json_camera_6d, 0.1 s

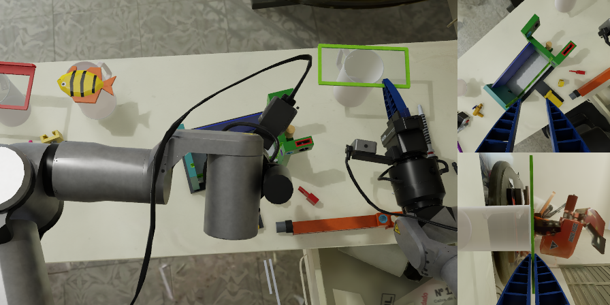R 312 -131 1075, -21 -94 28, 0 -28 -96, 4. L 31 5 921, 10 -11 99, 84 54 -3, 36. Camera 1125, 0 -28 -96
{"right": {"position": [0.312, -0.131, 1.075], "rotation": [-0.977, 0.204, -0.064, 0.003, -0.284, -0.959], "gripper": 0.004}, "left": {"position": [0.031, 0.005, 0.921], "rotation": [0.530, -0.835, -0.148, 0.842, 0.539, -0.028], "gripper": 0.036}}

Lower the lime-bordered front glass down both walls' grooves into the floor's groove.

{"right": {"position": [0.312, -0.135, 1.060], "rotation": [-0.977, 0.203, -0.063, 0.003, -0.285, -0.959], "gripper": 0.000}, "left": {"position": [0.031, 0.005, 0.921], "rotation": [0.529, -0.835, -0.148, 0.842, 0.538, -0.028], "gripper": 0.036}}
